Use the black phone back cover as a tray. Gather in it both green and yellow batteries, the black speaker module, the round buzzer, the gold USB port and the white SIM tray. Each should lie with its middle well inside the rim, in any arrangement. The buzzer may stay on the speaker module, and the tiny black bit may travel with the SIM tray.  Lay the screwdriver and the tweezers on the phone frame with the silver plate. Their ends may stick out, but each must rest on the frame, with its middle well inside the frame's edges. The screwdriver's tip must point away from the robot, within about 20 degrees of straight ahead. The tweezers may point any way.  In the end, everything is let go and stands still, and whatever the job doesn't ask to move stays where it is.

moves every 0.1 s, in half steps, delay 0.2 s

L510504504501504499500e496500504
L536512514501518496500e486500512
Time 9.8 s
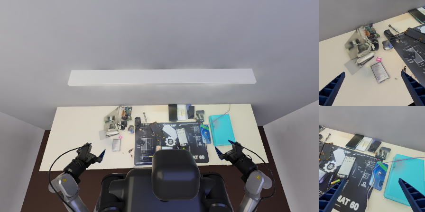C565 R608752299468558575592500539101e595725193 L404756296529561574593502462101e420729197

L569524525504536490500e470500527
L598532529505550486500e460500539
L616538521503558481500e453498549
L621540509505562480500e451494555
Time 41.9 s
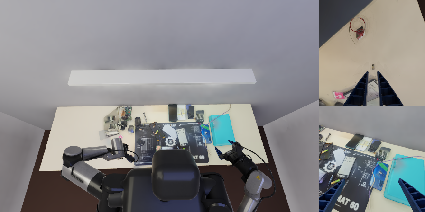C565 R608752299468558575592500539101e595725193 L432814293492600505446500416016e395700269

L501506499
L500504500
L500506500
L500508500
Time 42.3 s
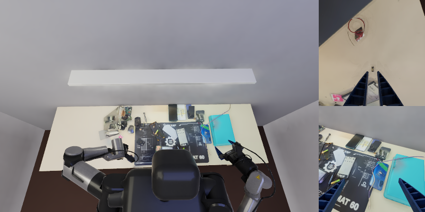C565 R608752299468558575592500539101e595725193 L432815293492600505447500415016e395701269

L501508499
L503506500
L501506499
L500508500
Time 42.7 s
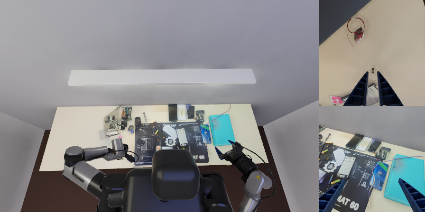C565 R608752299468558575592500539101e595725193 L432816293492600505447500415016e396702269

L500506500
L500504500
L501506499
L501508499
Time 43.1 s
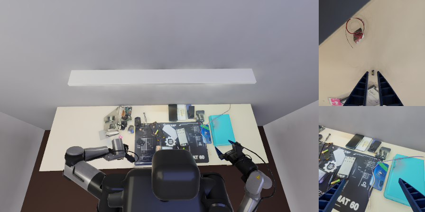C565 R608752299468558575592500539101e595725193 L432818293492600505447500415016e396703269

L503504500
hold
hold
hold
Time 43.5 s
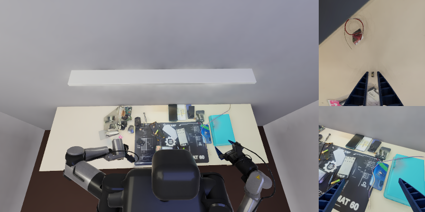C565 R608752299468558575592500539101e595725193 L432818293492600505447500415016e396703269

L501500501500500500484
L501500501500500500484
hold
L501498501
hold
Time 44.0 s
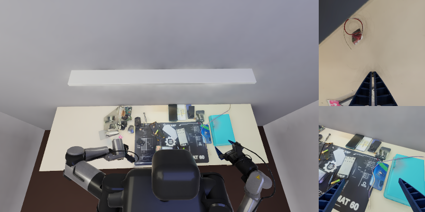C565 R608752299468558575592500539101e595725193 L432818293492600505446500416003e396703269

hold
L500490500
L500482500
L497476500
L496472502
L496470502
L497468503
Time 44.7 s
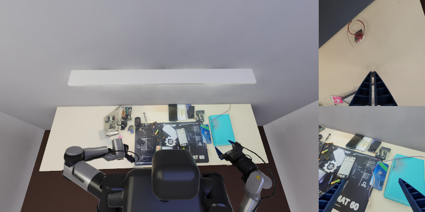C565 R608752299468558575592500539101e595725193 L432813293492600505447500415003e395700269

L499468501
L497470500
L497480500
L496492502
